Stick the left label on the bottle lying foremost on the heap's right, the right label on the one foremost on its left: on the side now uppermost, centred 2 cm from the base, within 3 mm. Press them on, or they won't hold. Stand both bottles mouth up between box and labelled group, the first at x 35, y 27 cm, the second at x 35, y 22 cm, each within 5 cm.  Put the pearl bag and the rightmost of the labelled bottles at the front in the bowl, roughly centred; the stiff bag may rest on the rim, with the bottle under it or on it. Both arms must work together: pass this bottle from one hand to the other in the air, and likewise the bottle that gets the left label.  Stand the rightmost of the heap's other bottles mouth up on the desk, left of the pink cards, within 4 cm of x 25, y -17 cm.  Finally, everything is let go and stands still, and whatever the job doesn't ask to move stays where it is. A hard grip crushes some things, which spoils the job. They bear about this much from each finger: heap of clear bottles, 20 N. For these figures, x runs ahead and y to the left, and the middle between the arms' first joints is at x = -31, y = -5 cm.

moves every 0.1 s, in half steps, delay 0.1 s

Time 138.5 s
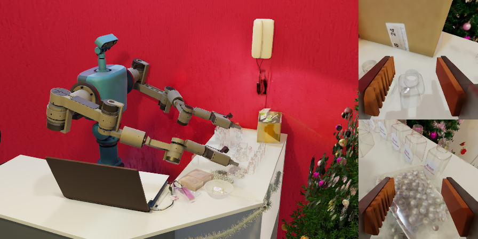C520 R559690636585546524535483408039 L577683732592538505509490401034

L498494501
hold
hold
R501502502500502500513
R501504502499502503513
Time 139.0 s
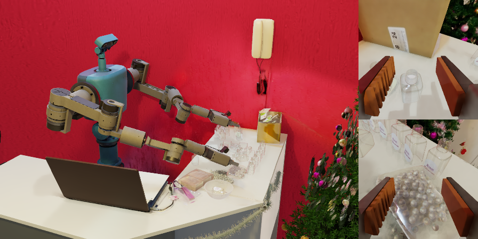C520 R559690636586546524535483408044 L575681732592538505509490401034

R500504500
R501504504
R501504504
R499506503500502500500
R499506503
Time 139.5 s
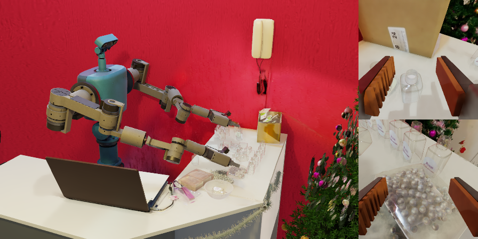C520 R559691636585547523534483408052 L575681732592538505509490401034

R500504500499502503500
R501504502
R500504500500502500500
R501504502
R501504502500504500500
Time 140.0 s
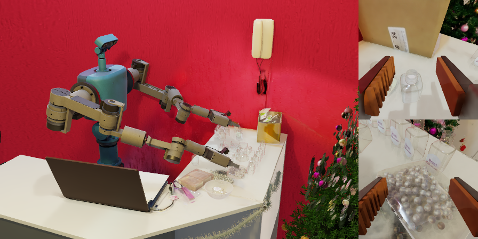C520 R559692637585548522534483407052 L575681732592538505509490401034

R501506504
R500506500498500501500
R499504503499502503500
R501504504
R501504502
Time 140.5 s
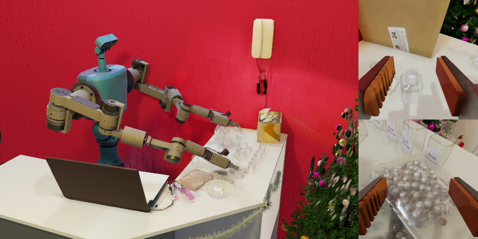C520 R559694637585549520532483407052 L575681732592538505509490401034

R501504502
R499504498
R501504502
R502506499
R500506500
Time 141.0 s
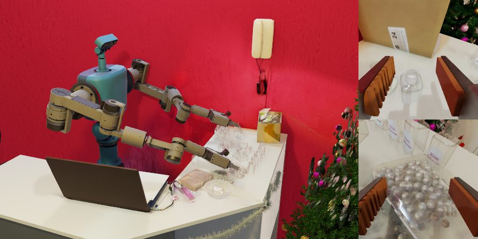C520 R559695637585549520532482407052 L575681732592538505509490401034

R499504503
R500504500
R500506500
R501504502
R500504500
